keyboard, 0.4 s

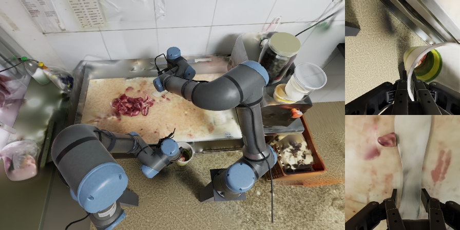R 2 1045 751, 1 100 -1, -41 1 91, 45. L 10 1099 286, 9 99 9, 72 -13 68, 8. Camera 1058, -1 89 46, 100 1 0

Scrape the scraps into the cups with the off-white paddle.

R> d11 s21 e1 x39 L> x8
